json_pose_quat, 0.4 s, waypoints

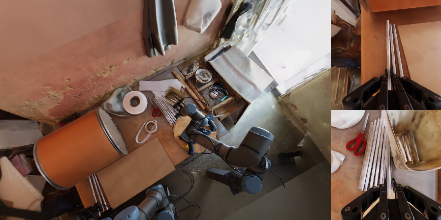R 665 -62 51, 25 10 -96, 39 -92 0, 19. L 216 768 40, 43 3 -90, 6 -100 0, 10. Camera 345 183 1400, 27 -10 -96, -34 -94 0
{"right": {"position": [0.665, -0.062, 0.051], "rotation": [0.027, -0.971, -0.197, -0.132], "gripper": 0.019}, "left": {"position": [0.216, 0.768, 0.040], "rotation": [0.006, -0.975, -0.031, -0.218], "gripper": 0.010}}

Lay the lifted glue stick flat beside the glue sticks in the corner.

{"right": {"position": [0.665, -0.062, 0.041], "rotation": [0.026, -0.971, -0.197, -0.132]}, "left": {"position": [0.226, 0.770, 0.024], "gripper": 0.000}}
